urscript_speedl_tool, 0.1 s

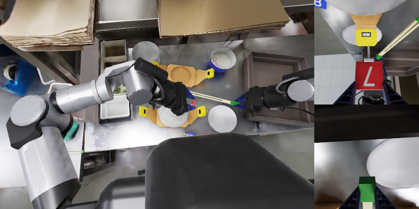R 383 704 228, -30 94 14, -23 7 -97, 20. L 144 581 190, 69 72 -1, 0 1 100, 37. Camera 819, 0 95 30, 100 0 0

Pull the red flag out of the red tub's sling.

speedl(in_tool([-0.167, -0.071, 0.138, -0.22, 0.23, -0.24]), a=5) # right
rq_move(255) # right
speedl(in_tool([0.145, 0.062, -0.046, -0.12, 0.75, 0.85]), a=5) # left
rq_move(197) # left
